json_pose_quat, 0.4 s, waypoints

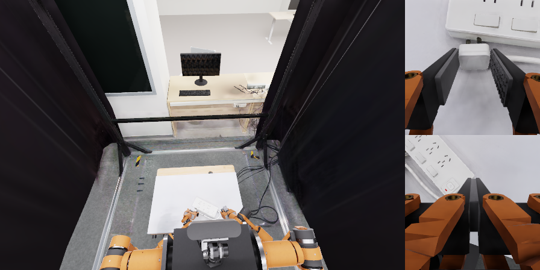R 330 -132 151, 45 16 -88, 32 -95 -1, 0. L 369 92 38, 40 -16 -90, -38 -92 -1, 34. Camera -52 39 1511, 65 -3 -76, -5 -100 0
{"right": {"position": [0.330, -0.132, 0.151], "rotation": [0.044, -0.956, -0.159, -0.241], "gripper": 0.000}, "left": {"position": [0.369, 0.092, 0.038], "rotation": [0.040, 0.956, -0.192, 0.218], "gripper": 0.034}}

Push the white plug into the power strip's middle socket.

{"right": {"position": [0.331, -0.137, 0.149], "rotation": [0.043, -0.957, -0.159, -0.241]}, "left": {"position": [0.365, 0.092, 0.055], "rotation": [0.051, 0.971, -0.141, 0.188], "gripper": 0.000}}
